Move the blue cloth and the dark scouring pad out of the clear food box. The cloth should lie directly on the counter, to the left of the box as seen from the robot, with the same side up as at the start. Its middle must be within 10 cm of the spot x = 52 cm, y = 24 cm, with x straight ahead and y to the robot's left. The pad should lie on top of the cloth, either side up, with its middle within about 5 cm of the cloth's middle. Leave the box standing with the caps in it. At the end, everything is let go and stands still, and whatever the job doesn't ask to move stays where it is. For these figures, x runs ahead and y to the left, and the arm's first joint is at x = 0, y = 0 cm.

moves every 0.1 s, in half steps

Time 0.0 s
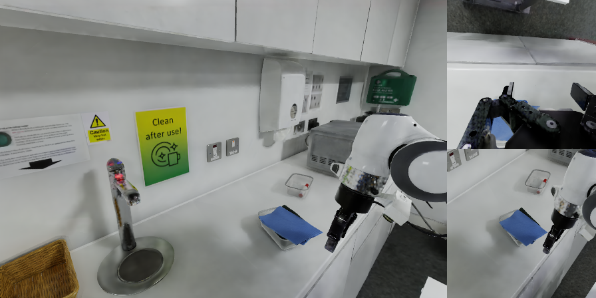C518 R572604365481598499431486429087e679511297

R503502507491512506500
R505504517482526514500
R509506527475538519500
R512508532472544522500
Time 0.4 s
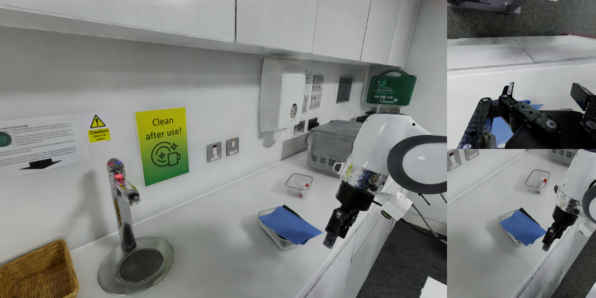C518 R573604367475597494425477438087e679511297

R513508534472546524500
R510508533470546524500
R510508533470546524500
R510508533470546522500
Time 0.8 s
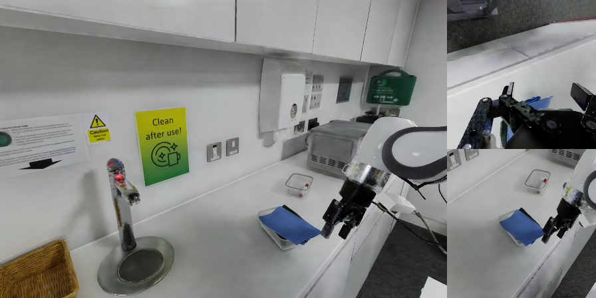C518 R574604372462591486418459460087e679511299

R512508532470548522500
R512508532470548522500
R512508532470548522500
R512508532470548522500
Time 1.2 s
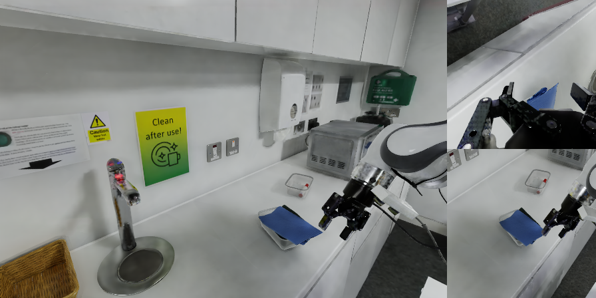C518 R575605376448584482417446486087e680511300

R512508532470548522500
R512508532470546522500e498500498
R512508532470546522500e498500498
R515508534469546520500
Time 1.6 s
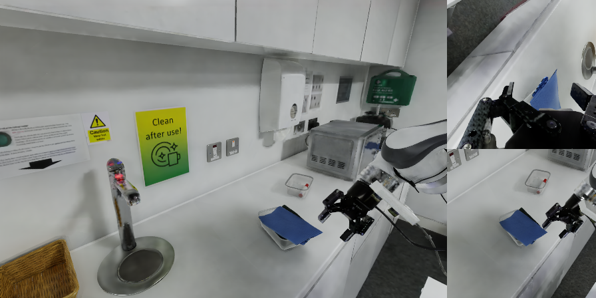C518 R576606380435574483424436512087e680510301

R515508536471546520500
R515508534470548522500
R515506534470548522500
R516506531468548523500
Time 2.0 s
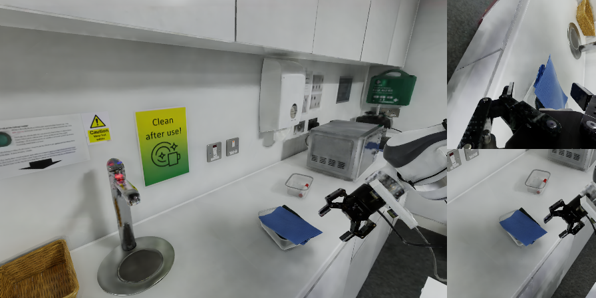C518 R578607386424564489437432538087e680510302

R512506522476534515500
R512504520478530514500e500500500
R510504520480530512500e498500498
R510504522480530512500
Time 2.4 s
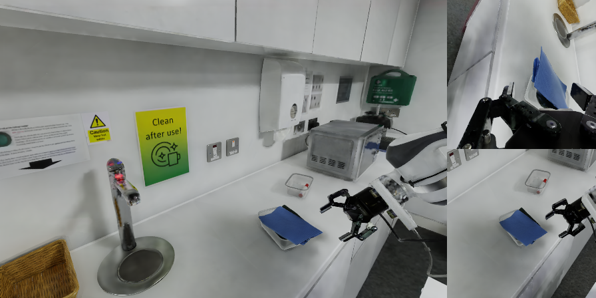C518 R579607388418557494449432553087e680510303

R513506524480532512500
R513506524478532514500
R514506522478532514500
R511504516484524511500
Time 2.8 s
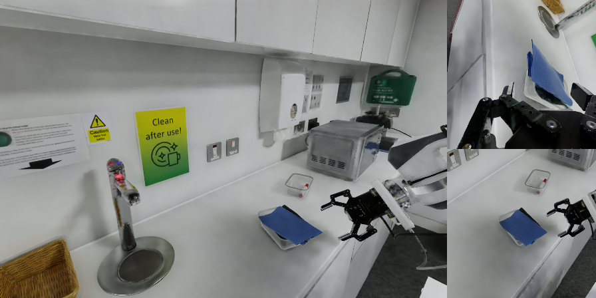C518 R580608391414551501462435565087e680510304

R508504511489516506500
R505502507494508503500
R505502503496506501500
R505502503496506501500
R505500503496504501500
R505500503496504501500
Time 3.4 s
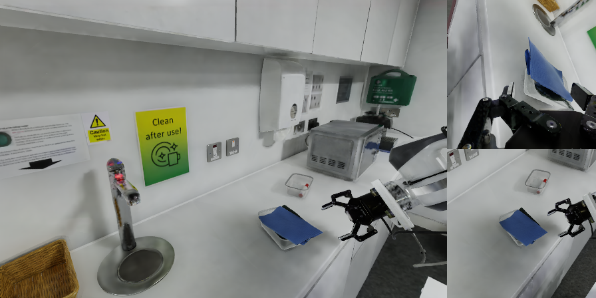C518 R580608392413550503465436568087e680510304

R504500501
hold
hold
hold
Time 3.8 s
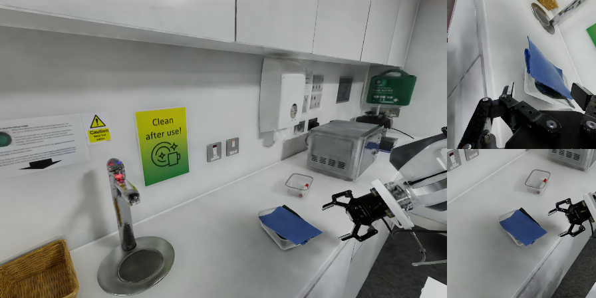C518 R581608393413550503466437570087e680510304

hold
hold
R477506496
R456514496
R436524496
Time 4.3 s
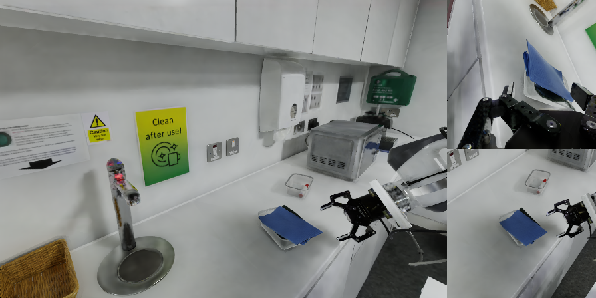C518 R578608392413548503468437571087e680509306

R429536502
R429542510503498495500
R432546519505498495500
R437546522505496493500
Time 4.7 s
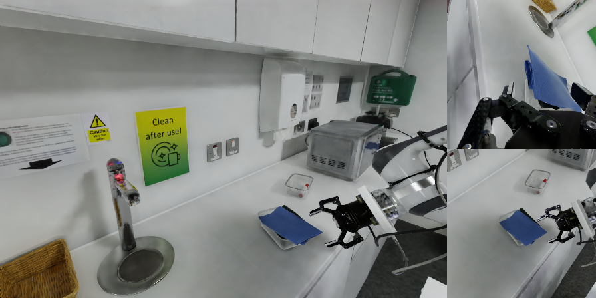C518 R569612390412547503469437572087e675506316

R439546524505496493500
R456534523505496495483
R467522519506496497483
R479506516506496499471
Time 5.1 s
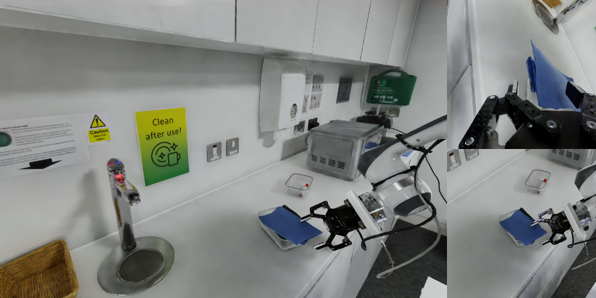C518 R564617392414550503467438571071e667503322

R482492514506498501480
R482476512505498503478
R484466511504498501487
R484454511504498501480
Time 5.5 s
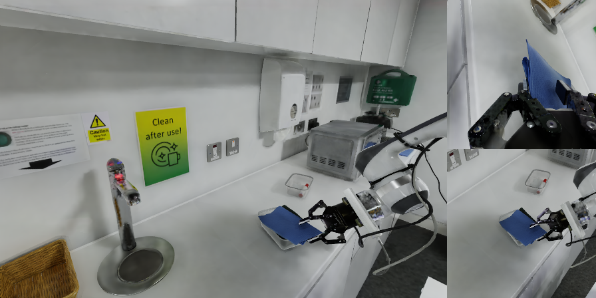C518 R563615393413550503467438571046e667503322

R486446511504498501486
R488438512504498499477
R490436512502498500483
R492432514502498500471
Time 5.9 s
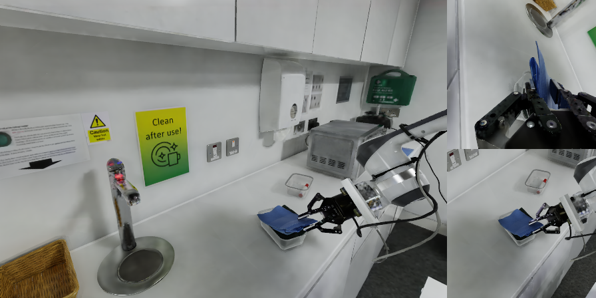C518 R561608395413549503467437571024e670504319

R492432514504498499477
R494436513504498499481
R496440511504500499482
R498458509502500500482
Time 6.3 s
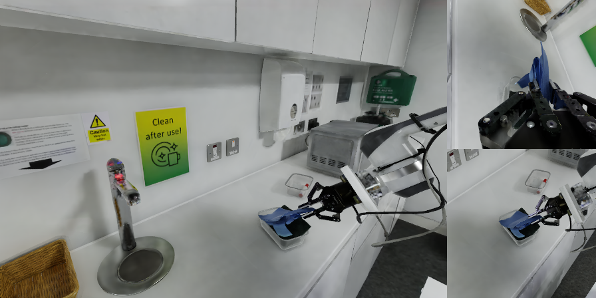C518 R560599397413549503467437570018e674506316

R499476504502500500482
R500488502
R500496502
hold
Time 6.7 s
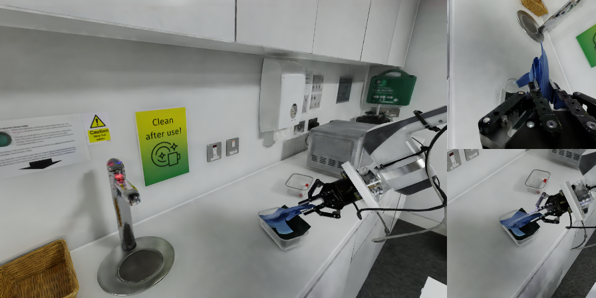C518 R560597397412548504468437571018e676506315

hold
hold
hold
hold
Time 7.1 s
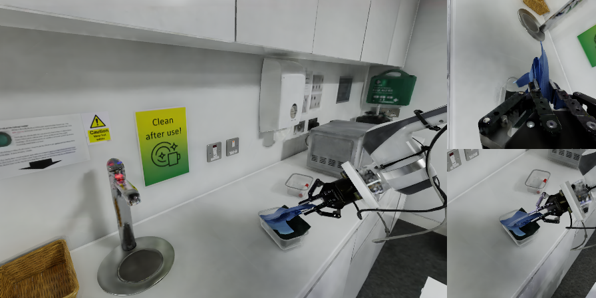C518 R561597397413549504467436570018e675506314

hold
hold
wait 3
R496476501
R496452501
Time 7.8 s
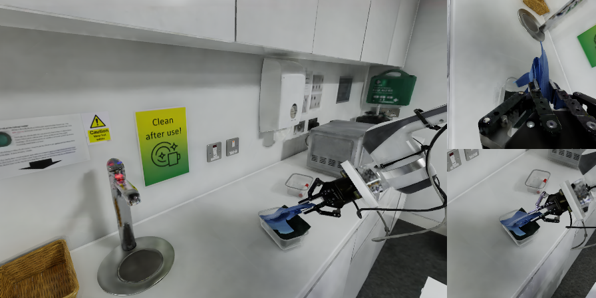C518 R560596397413550503466437570018e675506313

R491410504
R486376501
R463386497500496502490
R441410491500494502490
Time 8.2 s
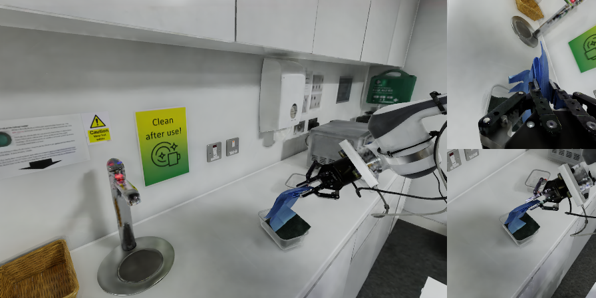C518 R557581398413550503466436569018e677508309

R424440488500490502490
R410474489500488500490
R398496491498488498490
R389508495498488498490
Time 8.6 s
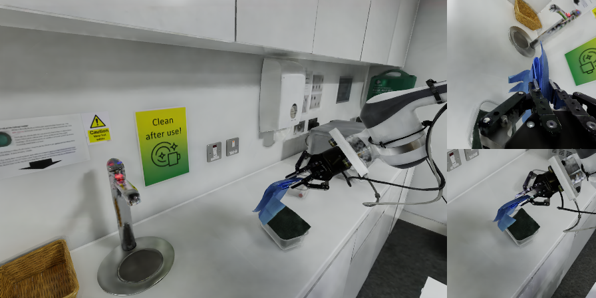C518 R546574395413549498462436567018e674506311

R409512502498492498490
R407518504498492500490
R405520504500490500490
R396520502500488502490
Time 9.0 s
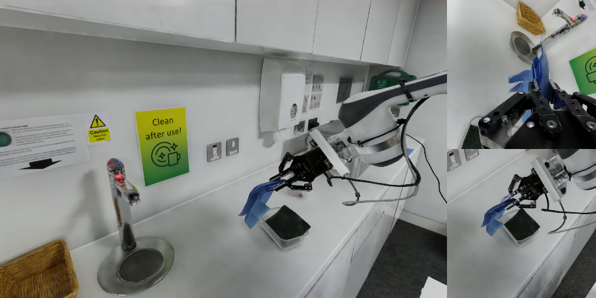C518 R535575394414551494458438566018e665503318

R415518502502490502490
R425540502502492502490
R435562502503492504490
R439582500503492504490
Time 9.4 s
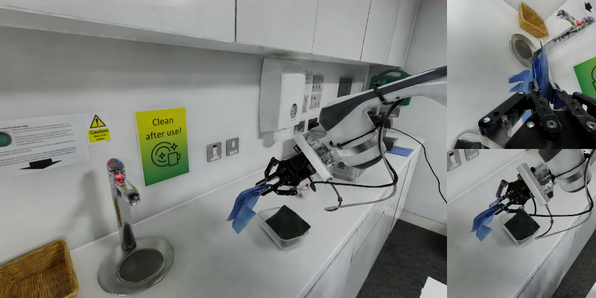C518 R525580394414551490456438564018e656502324

R451568501503494504490
R466574494502492502490
R479576484503492504490
R486574478503492504490
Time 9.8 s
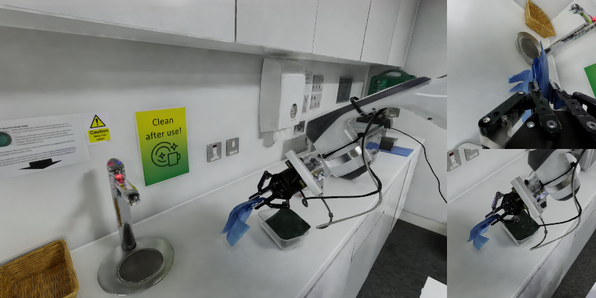C518 R521591392415551487453438563018e648502328

R499580465503492504490
R512584455502490502490
R519576453502492502490
R525576448503492504490
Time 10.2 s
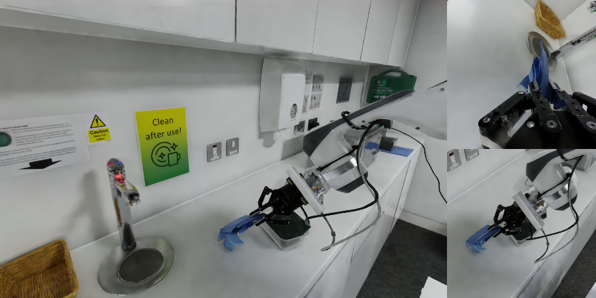C518 R522602387416551483451438561018e644503330

R528576446503490504490
R527572448503492504490
R526574446504492501490
R523570449504492501490
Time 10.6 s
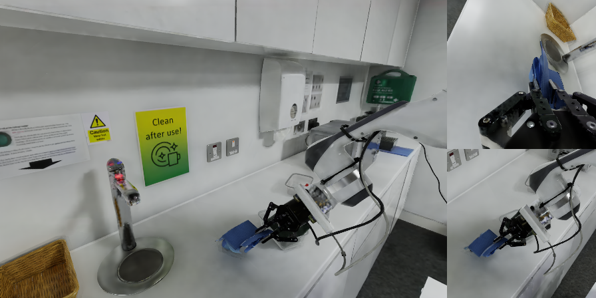C518 R526612380416550480448438559018e643503331

R518556456504492501490
R512548459503492504490
R509540462503492504490
R507538464504492501490
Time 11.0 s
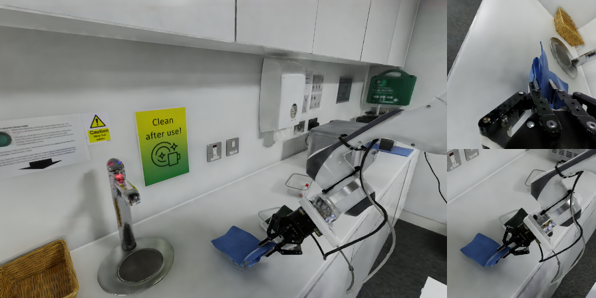C518 R528617374417550476446438557017e641503332

R507530472504494501490
R503526475504494501490
R503524475502494502490
R503524475502494502490
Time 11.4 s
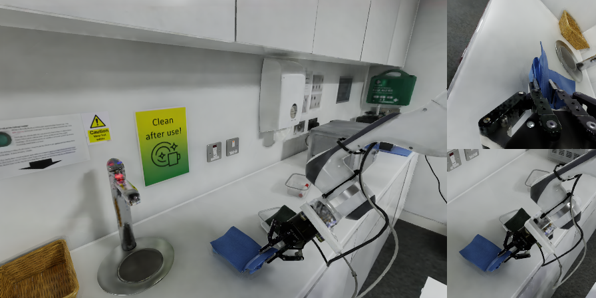C518 R528620371418550473444438555017e640503332

R505524475504494501490
R505524475504494501490
R504522479504496501490
R500518482
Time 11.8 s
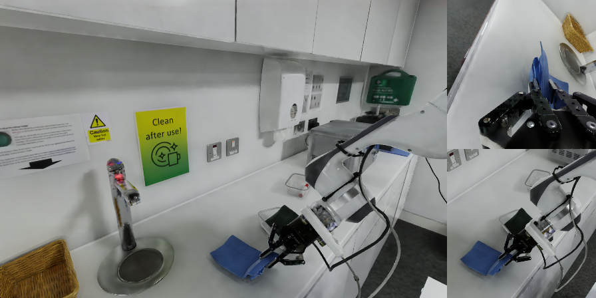C518 R528621369419550471443438554017e639504332

R499516484
R500514488504500501530
R500514490505500503530
R500514492504500501530
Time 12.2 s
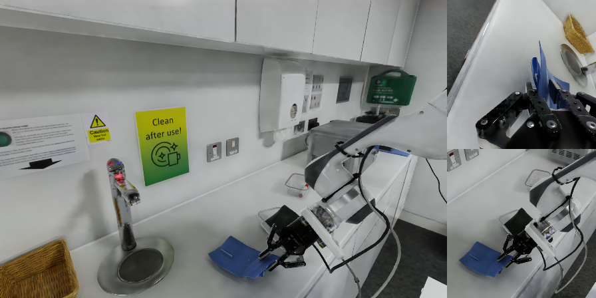C518 R528622368419550471442438553030e638504332

R500512492504500501522
R500512492502500502513
R503510493
R504508497
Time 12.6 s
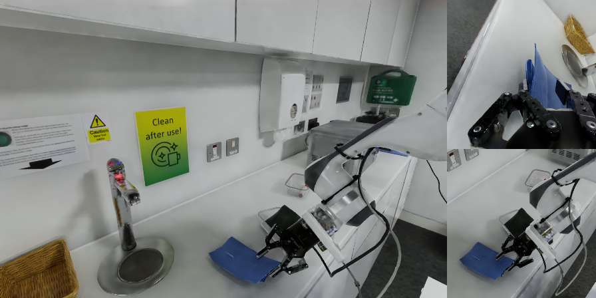C518 R528623367418550471443437552048e638504332

R502504502
hold
R501498504
R501498504
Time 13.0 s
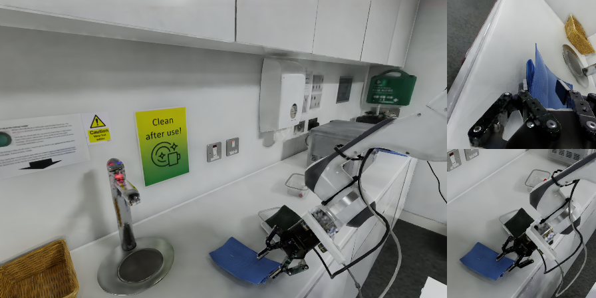C518 R528624367418550471443437552048e638504333

hold
hold
hold
hold
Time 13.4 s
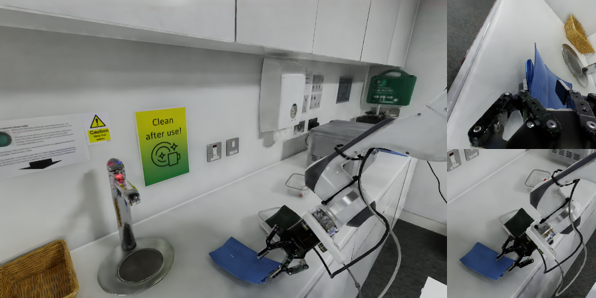C518 R528624367418550471443437552048e638504333

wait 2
R520492490
R539484478
R558452472
R572418470
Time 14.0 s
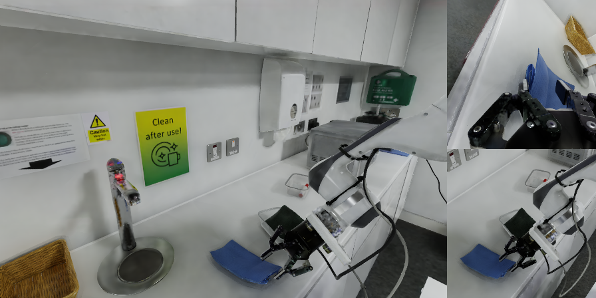C518 R531622365418550471443437552048e642503331

R573396498510496498513
R572386527520494496513
R572400553527492493511
R570422566531490492500
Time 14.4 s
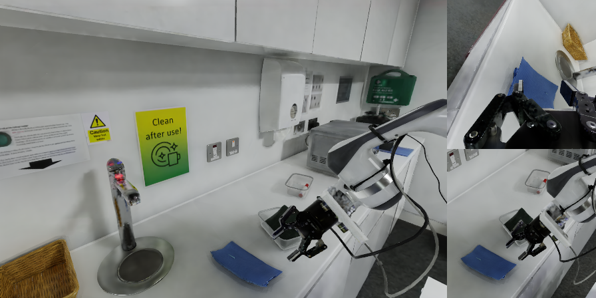C518 R539608369421554471439433542061e658502324

R563446563529490490500
R560462566528488488500
R556468569530488488500
R550468566526488489500
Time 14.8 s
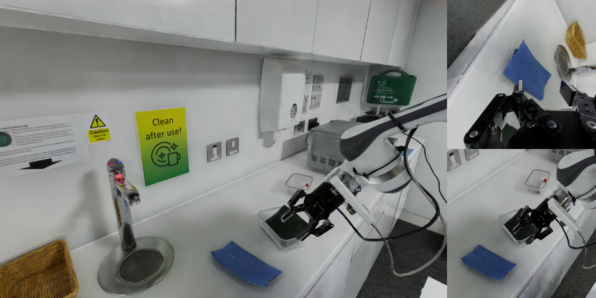C518 R548602379425561476434430527060e665503319

R548468570529486490500
R551470574528484488500
R548476568527484491500
R551482572527484491500
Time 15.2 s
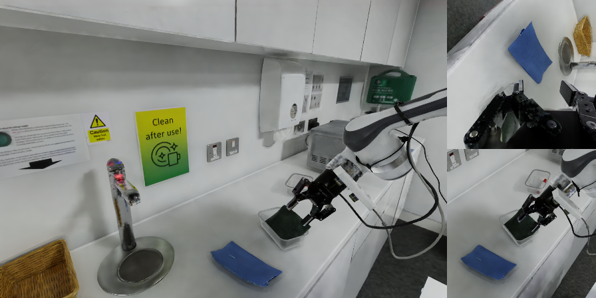C518 R554598390429568481430430512060e666504318

R553490575529482490500
R554496577529482490500
R555504581529482490500
R555512585528482488500
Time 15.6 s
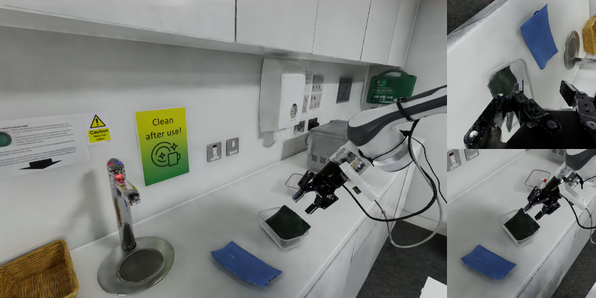C518 R562597401432573487427432496060e666503318

R556518587528480486500
R539516566520484488500
R534516561518486490500
R532514557517486491500
